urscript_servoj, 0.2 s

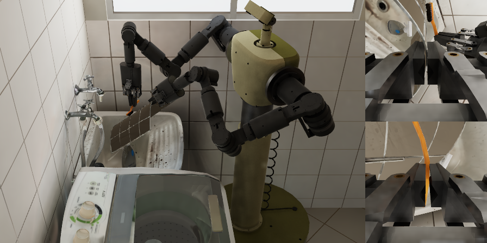R joints -33 101 104 -83 -26 135 -69, 494 -303 479, 1 0 -100, 78 -63 1, 4. L joints -148 -107 163 -92 -33 73 -125, 435 -161 558, 32 -67 -67, 35 -58 74, 2. Camera 871 1411 1560, -28 -78 -56, -94 34 0
servoj([-0.5841, 1.7614, 1.8209, -1.4453, -0.4497, 2.3495, -1.2002]) # right
rq_move(241) # right
servoj([-2.5830, -1.8650, 2.8485, -1.6085, -0.5677, 1.2793, -2.1861]) # left
rq_move(247) # left

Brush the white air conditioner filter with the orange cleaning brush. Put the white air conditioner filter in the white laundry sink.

servoj([-0.5826, 1.7605, 1.8211, -1.4310, -0.4465, 2.3482, -1.2078]) # right
rq_move(255) # right
rq_move(255) # left
